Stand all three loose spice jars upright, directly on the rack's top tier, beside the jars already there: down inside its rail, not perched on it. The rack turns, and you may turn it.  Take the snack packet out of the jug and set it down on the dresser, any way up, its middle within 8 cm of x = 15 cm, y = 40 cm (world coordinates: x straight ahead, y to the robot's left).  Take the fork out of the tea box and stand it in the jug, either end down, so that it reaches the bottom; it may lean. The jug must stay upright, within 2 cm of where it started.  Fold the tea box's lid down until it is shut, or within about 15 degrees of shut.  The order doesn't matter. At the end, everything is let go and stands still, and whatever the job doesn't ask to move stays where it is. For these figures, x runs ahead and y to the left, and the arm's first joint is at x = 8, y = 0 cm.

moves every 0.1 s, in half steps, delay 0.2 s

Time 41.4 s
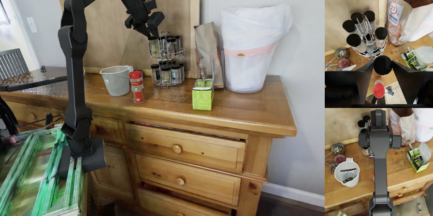C527 R489526459539583539568502427041

R509494533507486494500
R522482589520458484500
R526478603525450479500
R513486561515472488500
R504496514503494497500
hold
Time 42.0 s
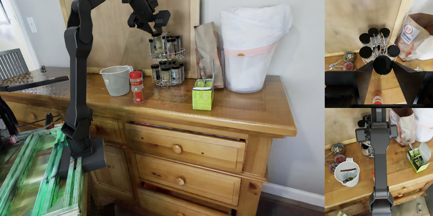C527 R493524473535574558584502446041

hold
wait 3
R501508502498500501500
R499514504496500501500
R502518506495500504500
